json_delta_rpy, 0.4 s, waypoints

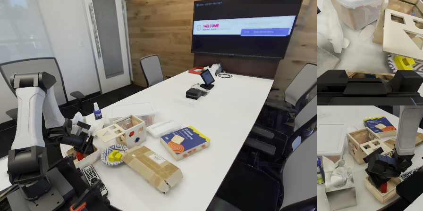R 264 227 21, 71 -7 -70, 3 -99 13, 51. Camera -10 -493 640, 70 56 -45, 62 -79 -2

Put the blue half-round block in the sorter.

{"arm": {"position": {"x": -0.8, "y": -0.9, "z": 0.0}, "rotation": {"roll": -0.4, "pitch": 0.4, "yaw": 0.0}, "grip": 0.14}}
